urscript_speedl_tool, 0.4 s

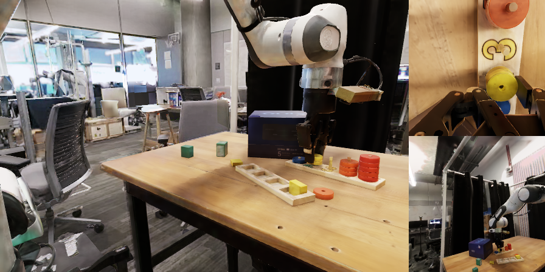R 270 191 613, -1 100 -1, -80 -2 -60, 36. Camera 224, -1 21 98, 100 3 0

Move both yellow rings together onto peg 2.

speedl(in_tool([0.000, -0.001, -0.001, 0.00, 0.00, 0.00]), a=5)
rq_move(254)
